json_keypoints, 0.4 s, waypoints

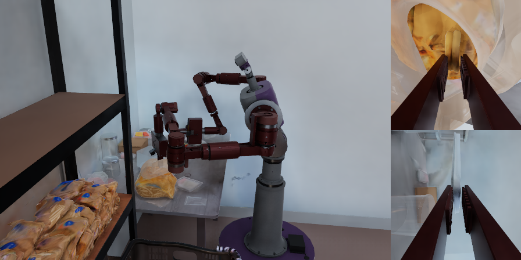R 570 -218 167, 95 30 4, -4 -1 100, 9. L 576 178 131, -1 0 -100, 47 -88 -1, 14. Base. Camera 183 1732 900, 13 -93 -34, -99 -14 0
{"right": {"points": [455.5, -253.6, 161.5, 570.6, -217.8, 151.9, 569.4, -218.3, 181.2]}, "left": {"points": [577.5, 177.5, 251.0, 584.4, 163.1, 130.8, 568.5, 192.7, 131.1]}, "base": [0.0, 0.0, 0.000]}

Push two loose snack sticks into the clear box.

{"right": {"points": [455.5, -253.7, 161.5, 570.4, -218.0, 156.6, 569.6, -218.2, 176.6]}, "left": {"points": [580.1, 175.7, 296.0, 586.6, 162.2, 175.9, 571.6, 189.9, 176.1]}}
